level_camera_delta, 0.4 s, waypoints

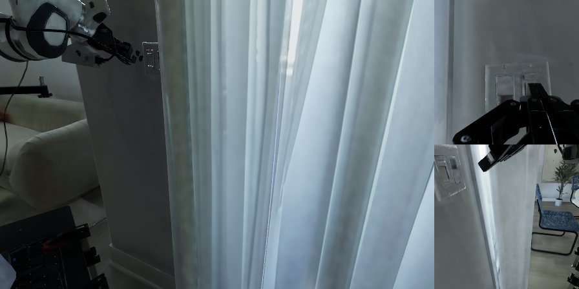R -274 77 890, 40 54 74, -85 -7 52, 0. Camera 510, -1 39 92, 100 2 0

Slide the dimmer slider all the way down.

R508488533505495492499
